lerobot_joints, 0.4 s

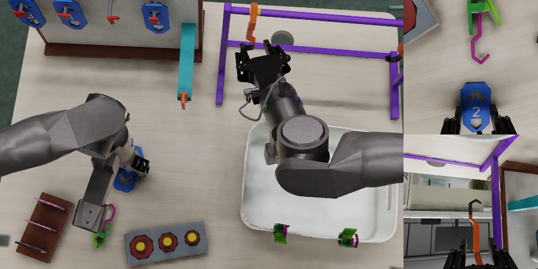R joints 76 34 -118 -103 -85 11 53, 515 -57 193, 84 22 -50, -25 97 0, 34. L joints -50 40 88 -90 57 -44 -57, 331 168 13, 0 0 -100, 24 97 0, 44. Camera 124 9 975, 28 2 -96, 7 -100 0
{"right_j1.pos": 76.0, "right_j2.pos": 33.9, "right_j3.pos": -117.8, "right_j4.pos": -102.6, "right_j5.pos": -85.2, "right_j6.pos": 10.7, "right_j7.pos": 53.2, "right_grip.pos": 48, "left_j1.pos": -49.9, "left_j2.pos": 40.4, "left_j3.pos": 87.9, "left_j4.pos": -90.2, "left_j5.pos": 57.1, "left_j6.pos": -44.2, "left_j7.pos": -56.7, "left_grip.pos": 62}

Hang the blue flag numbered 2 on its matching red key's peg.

{"right_j1.pos": 76.5, "right_j2.pos": 34.7, "right_j3.pos": -116.1, "right_j4.pos": -104.7, "right_j5.pos": -80.1, "right_j6.pos": 9.1, "right_j7.pos": 55.4, "right_grip.pos": 71, "left_j1.pos": -51.9, "left_j2.pos": 45.3, "left_j3.pos": 84.8, "left_j4.pos": -91.9, "left_j5.pos": 47.5, "left_j6.pos": -46.3, "left_j7.pos": -57.1, "left_grip.pos": 46}
